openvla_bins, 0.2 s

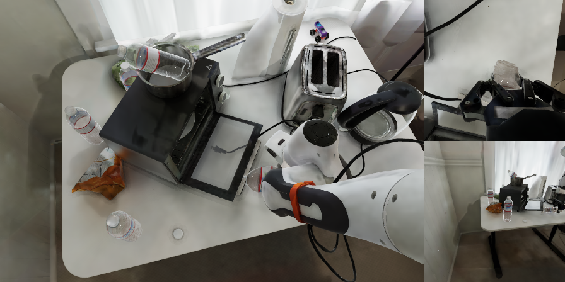R 218 122 859, 0 40 91, 2 91 -40, 60. Camera 856, 0 -41 -91

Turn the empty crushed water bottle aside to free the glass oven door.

128 125 129 128 119 108 58
